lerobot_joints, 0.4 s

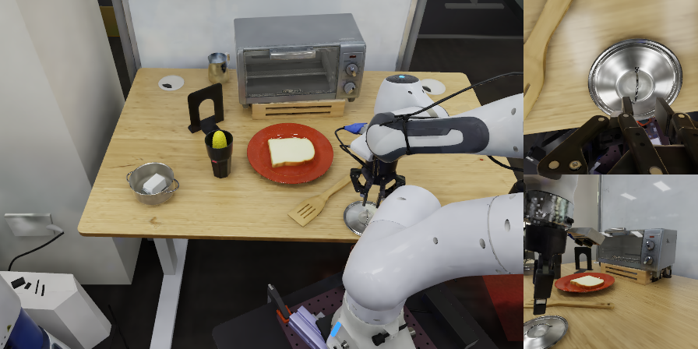R joints 31 -46 -76 -160 -52 120 -140, 246 -174 68, -14 11 -98, -61 -79 0, 30. Camera -303 399 969, 61 -29 -73, -42 -91 0
{"j1.pos": 31.1, "j2.pos": -45.7, "j3.pos": -76.2, "j4.pos": -160.5, "j5.pos": -51.9, "j6.pos": 119.8, "j7.pos": -140.4, "grip.pos": 34}

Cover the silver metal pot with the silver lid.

{"j1.pos": 35.9, "j2.pos": -42.4, "j3.pos": -84.3, "j4.pos": -161.8, "j5.pos": -57.3, "j6.pos": 126.1, "j7.pos": -138.5, "grip.pos": 29}
